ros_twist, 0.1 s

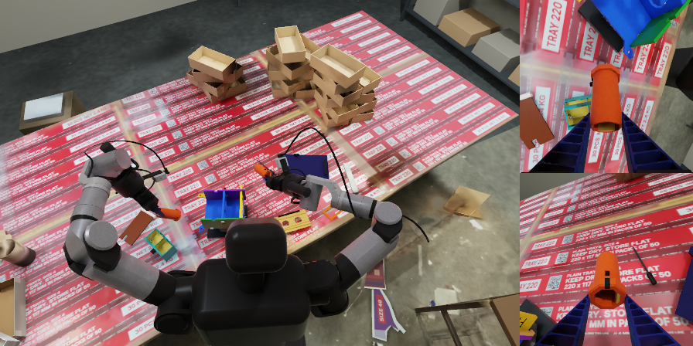R 506 -90 121, 69 52 -51, 43 -86 -28, 44. L 317 323 220, -12 -36 -93, -71 -62 33, 38. Camera -200 -37 1220, 55 -1 -83, -6 -100 -3

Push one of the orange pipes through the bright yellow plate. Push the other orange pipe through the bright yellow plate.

right_twist: {linear: {x: -0.037, y: -0.018, z: -0.004}, angular: {x: 0.20, y: -0.59, z: 0.30}}
right_gripper: {position: 0.000}
left_twist: {linear: {x: 0.062, y: -0.100, z: 0.034}, angular: {x: -0.43, y: -0.37, z: -0.14}}
left_gripper: {position: 0.000}
